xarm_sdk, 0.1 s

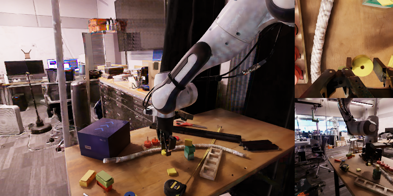R 572 -34 49, -3 1 -100, -94 35 3, 36. Camera 133 471 469, 71 -66 -26, -68 -73 -3
arm.set_servo_cartesian([572.2, -33.5, 49.5, 178.5, -0.1, -110.6])
arm.set_gripper_position(372)

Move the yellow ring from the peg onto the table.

arm.set_servo_cartesian([563.1, -31.4, 32.8, 179.7, 0.0, -111.1])
arm.set_gripper_position(2)
